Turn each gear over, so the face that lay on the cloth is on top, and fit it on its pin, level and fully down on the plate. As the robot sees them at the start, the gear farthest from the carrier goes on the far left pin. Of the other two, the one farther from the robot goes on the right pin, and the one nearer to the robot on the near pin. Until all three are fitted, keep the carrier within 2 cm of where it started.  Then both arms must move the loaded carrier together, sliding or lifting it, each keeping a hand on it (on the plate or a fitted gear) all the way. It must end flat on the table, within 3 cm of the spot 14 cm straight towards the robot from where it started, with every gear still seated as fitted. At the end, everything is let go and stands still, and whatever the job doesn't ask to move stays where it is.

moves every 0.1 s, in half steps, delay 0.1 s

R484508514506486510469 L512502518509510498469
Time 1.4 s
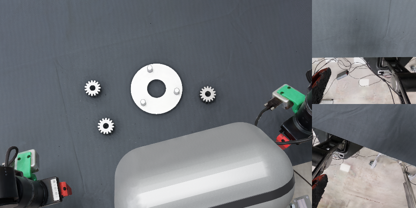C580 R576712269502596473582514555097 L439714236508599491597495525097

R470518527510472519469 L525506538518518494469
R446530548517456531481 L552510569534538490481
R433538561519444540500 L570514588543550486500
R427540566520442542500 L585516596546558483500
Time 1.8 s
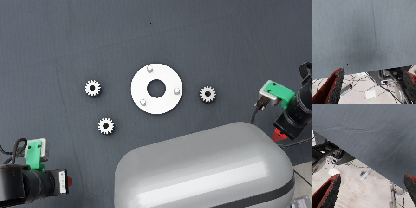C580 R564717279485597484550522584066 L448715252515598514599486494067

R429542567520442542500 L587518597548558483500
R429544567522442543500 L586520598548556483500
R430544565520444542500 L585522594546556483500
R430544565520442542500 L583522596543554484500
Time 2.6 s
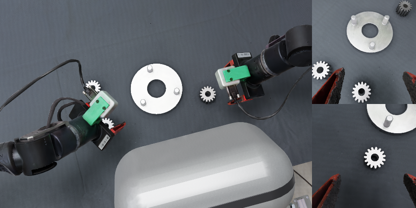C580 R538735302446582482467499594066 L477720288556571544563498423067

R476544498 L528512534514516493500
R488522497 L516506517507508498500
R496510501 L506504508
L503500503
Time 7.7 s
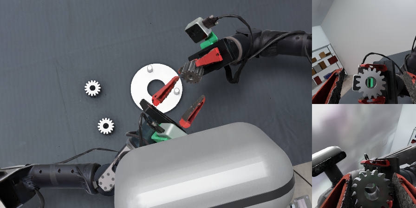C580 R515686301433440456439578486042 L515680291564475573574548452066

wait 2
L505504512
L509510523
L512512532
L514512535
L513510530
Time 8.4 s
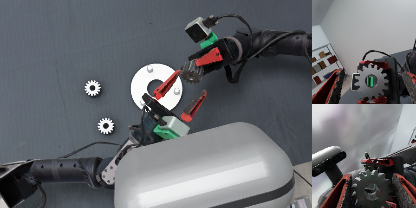C580 R515686301433440456439578486042 L517683297564475573574548452066

L512508526
L507504514502500499464
L505500505502500499464
L501502502500500500478
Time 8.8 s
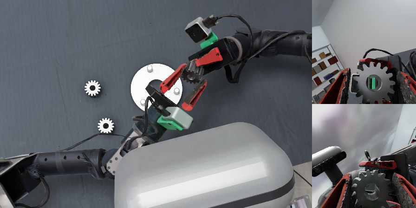C580 R515686300433440456439578486042 L518684299563474573574549453042

L504504501498502500490
R500500502500500498525 L504502501498502500489
R500500502500500498525 L504504501498502500489
R501504504502502499517 L500498500
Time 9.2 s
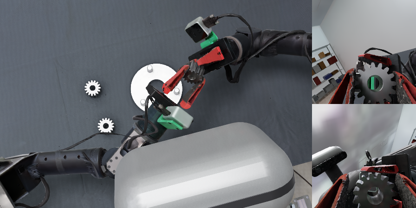C580 R515685301434440456439578486064 L518685300564475573573548452042

R503510505 L500494498
R510518525 L491496485496502501490
R516528543503502497500 L480496472491502504490
R516544535534510482500 L454544503465506516490
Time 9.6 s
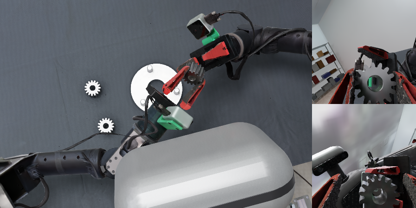C580 R518687305433440456439578486065 L518684297565478572572547449042

R514550518564518469500 L434596541440510526490
R518546511575524464500 L415610567434508533490
R524542504575524464500 L410604576435508535490
R524540496573524465500 L417592574443508531490
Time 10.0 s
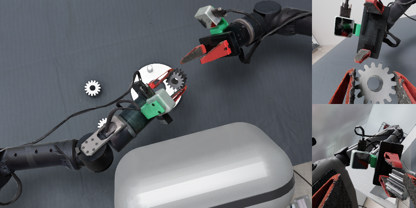C580 R518696305418480446458585532065 L507708303572526564558527423042

R524540496575524466500 L424578571448508526490
R526540496575524464500 L439572561453506521490
R525536498575524466500 L450566557456504518490
R523528498570520470500 L481560541473504510490
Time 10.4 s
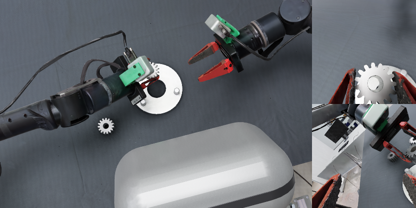C580 R521705303413532464489558580065 L494728315568560543550505413042

R521524499560518474500 L502558532486502505490
R516522500555516479500 L515548512494502500490
R515518498552512482500 L520540503
R513516497550512482500 L515522500
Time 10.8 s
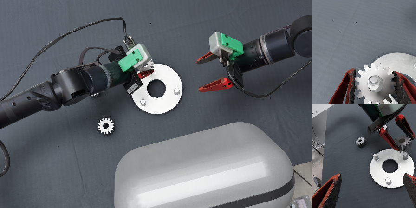C580 R524710303417556490506526596065 L495736318567563539549502413042

R511518497548512481500 L506508500
R509514496539508485500
R508512494530506489500
R505508497516502494500
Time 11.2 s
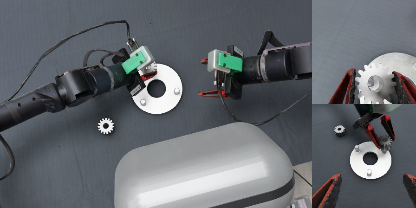C580 R525712302423564510513501599065 L495737318567563539549502413042

R501504496
hold
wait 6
L499504504
L497508505
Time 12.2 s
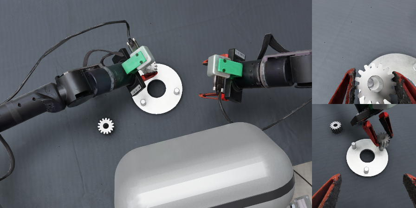C580 R525713302424564510513500599065 L495737318568562539549502413042

L497510505
L500508502
L502510500
L504512499
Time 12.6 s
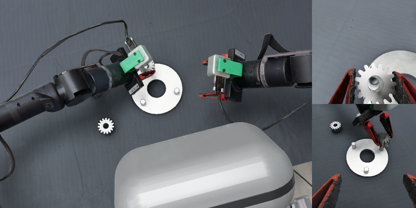C580 R525713302424564510513500599065 L494739319567562540549502413042

L506516500498500501490
L508516500495500503490
L508522502488500514490
L505526503484502523490
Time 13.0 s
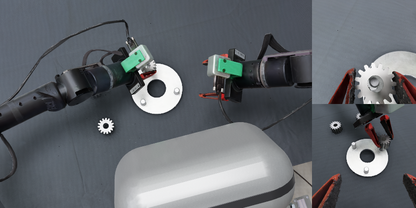C580 R525713302424564510513500599065 L495743319564568536549500413042

L505526503488502515490
L511516507497502505490
L509510504
L506506500
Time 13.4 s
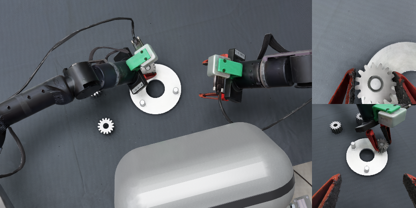C580 R525713302424564510513500599065 L495746319561572533549499413042

L504504499
L504502499
L504502499
L504502499
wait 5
L500500500500500500525
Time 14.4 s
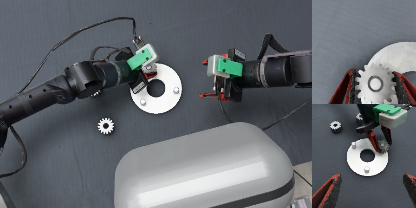C580 R525713302424564510513500599065 L496746319561572533548499413045

L500500500500500500525
L498498500500500500518
L496498501
L485476494
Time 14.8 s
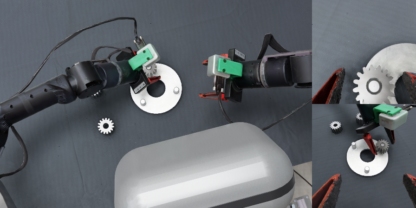C580 R525713302424564510513500599065 L496745319561572533548499412066

L474456487
L428444475500508506500
L383444466499518510500
L344468464498524516500
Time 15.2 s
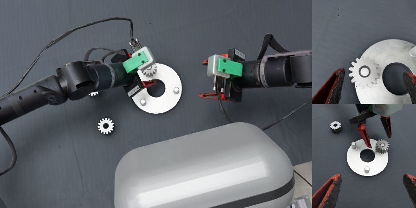C580 R525713302424564510513500599065 L488737313563573526539499408066

L325490466496526517500
L341502468494522515500
L358502474496516515500
L402500481497512512500
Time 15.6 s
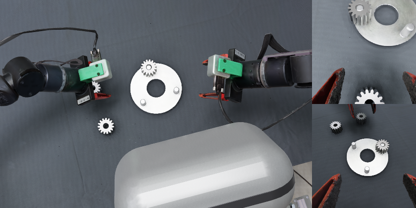C580 R525713302424564510513500599065 L461737305559580511519500402066

L434498491499506506500
L468498498
L485498500
L494498500
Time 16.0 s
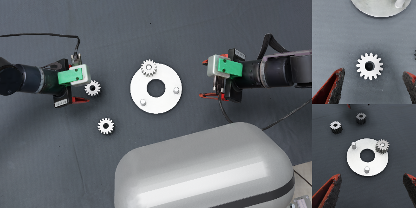C580 R525713302424564510513500599065 L454737304557582509516500401066

L494498500
L494498500
L494498500
L496498501
hold
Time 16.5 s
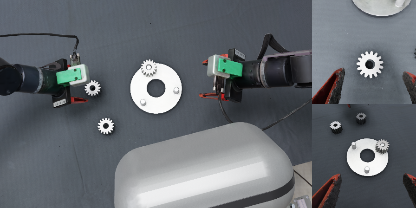C580 R525713302424564510513500599065 L453737304557582509516500401066

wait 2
L515516504
L531530506
L538542504
L536552497
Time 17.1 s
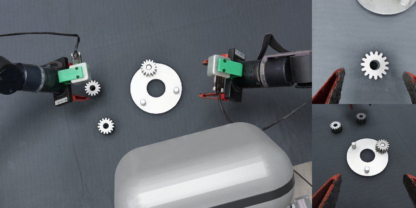C580 R525713302424564510513500599065 L456741305556582510516501401066

L524550496
L518546494
L514530495498502500464
L512516495498502500464
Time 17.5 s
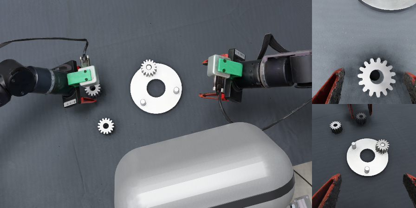C580 R525713302424564510513500599065 L457748305556582509516500401048

L511506497498502500477
L509504498500500500489
L509504498500500498489
L507504498500502500489
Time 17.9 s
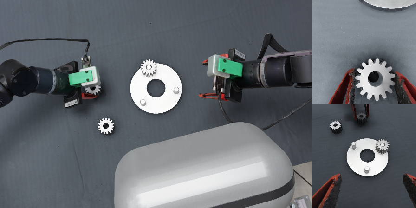C580 R525713302424564510513500599065 L457748305556582509516500401042

L507506498
L507504498
L505504497
L501504496
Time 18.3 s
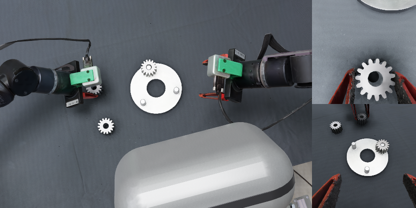C580 R525713302424564510513500599065 L458748306556582509516500401042

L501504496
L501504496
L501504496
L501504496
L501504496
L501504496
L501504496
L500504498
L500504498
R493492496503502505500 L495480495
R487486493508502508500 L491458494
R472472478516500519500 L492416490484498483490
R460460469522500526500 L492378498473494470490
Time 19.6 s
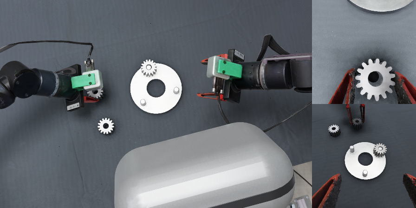C580 R523710302420558516515493599065 L460744300561580501513491401042

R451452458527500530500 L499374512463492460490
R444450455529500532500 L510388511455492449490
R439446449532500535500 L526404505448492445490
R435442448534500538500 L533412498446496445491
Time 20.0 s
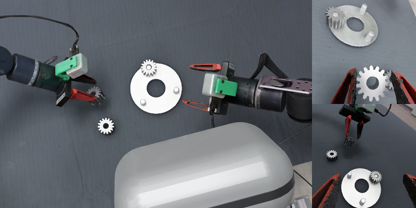C580 R512698294409529530522472594065 L464721298586546480506450414031

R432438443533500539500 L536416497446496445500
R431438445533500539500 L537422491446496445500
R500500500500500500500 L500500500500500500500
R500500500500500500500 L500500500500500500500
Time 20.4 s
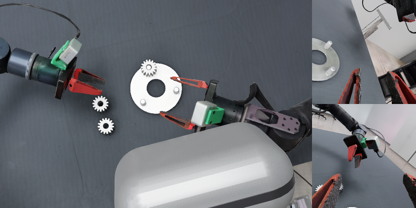C580 R503692286405511530524466591065 L469715296594522473495432427031

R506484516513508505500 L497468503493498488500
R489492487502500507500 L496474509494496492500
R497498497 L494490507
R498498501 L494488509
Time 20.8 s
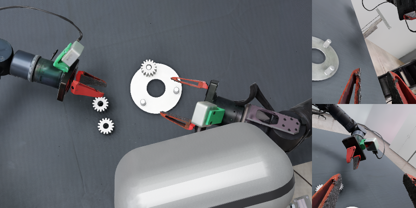C580 R504690288406508534529462588065 L469713295595517472492430429031

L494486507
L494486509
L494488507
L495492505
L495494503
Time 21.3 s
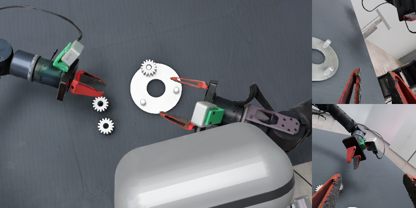C580 R504690288406508534529462588065 L469712296595517473492430429031

L497496503
hold
hold
hold
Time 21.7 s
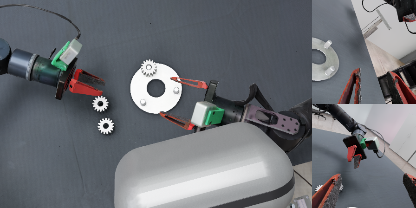C580 R504690288406508534529462588065 L468711296595517473492430429031

hold
L497508497505488514536
L493516494508476527536
L479524486514462543523
L466532487517448556505
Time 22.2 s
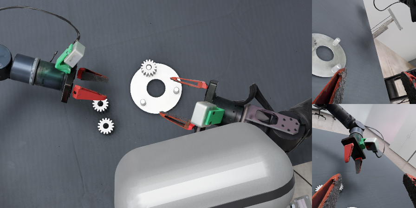C580 R504690288406508534529462588065 L470716296593535489516433427066

L461526482519450554500
L463520482521454549500
L471518484518460544500
L479516484516466541500
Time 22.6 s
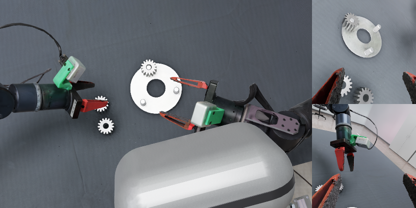C580 R504690288406508534529462588065 L464722294568568527567458438066

L483520485518464544500
L486526482517462548500
L493538480515462547500
L501550480513464547500
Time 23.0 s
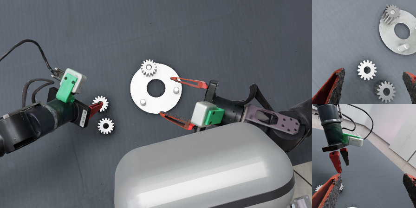C580 R504690288406508534529462588065 L456726294532581550591490459066

L520550478506484524500
L536548480
L518532488
L506518493
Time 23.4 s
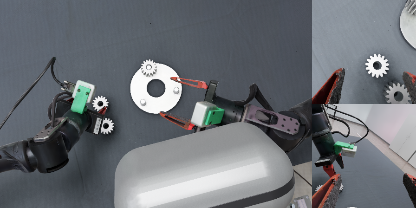C580 R504690288406508534529462588065 L458734292519582554594501466066

L505506497
L504504499
L502504499
L502504499
hold
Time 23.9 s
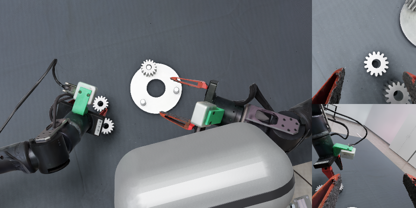C580 R504690288406508534529462588065 L459734291519582554594500465066

hold
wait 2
L508516508
L516530517
L524542519
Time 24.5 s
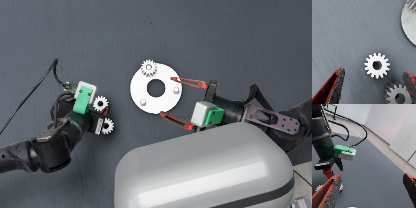C580 R504690288406508534529462588065 L459737293519582554594501466066

L529548518
L522548510
L515544504
L508538500
